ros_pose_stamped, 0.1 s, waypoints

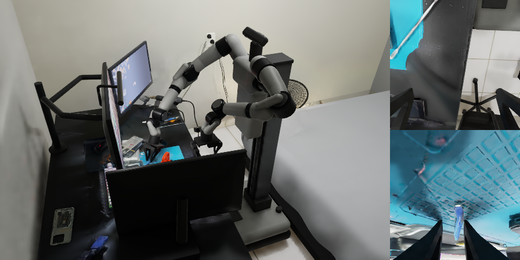R 541 -19 13, 38 31 -87, -64 77 0, 23. L 310 187 135, 1 1 -100, -100 -3 -1, 89. Camera 765 1258 1070, -29 -77 -56, -94 35 0
right_pose: {position: {x: 0.5415, y: -0.0189, z: 0.0128}, orientation: {x: -0.330, y: 0.909, z: 0.086, w: 0.238}}
right_gripper: {position: 0.0229}
left_pose: {position: {x: 0.3096, y: 0.1866, z: 0.1346}, orientation: {x: -0.716, y: 0.698, z: 0.000, w: 0.007}}
left_gripper: {position: 0.0894}

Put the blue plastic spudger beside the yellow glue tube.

right_pose: {position: {x: 0.5407, y: -0.0154, z: 0.0123}, orientation: {x: -0.332, y: 0.907, z: 0.091, w: 0.241}}
right_gripper: {position: 0.0000}
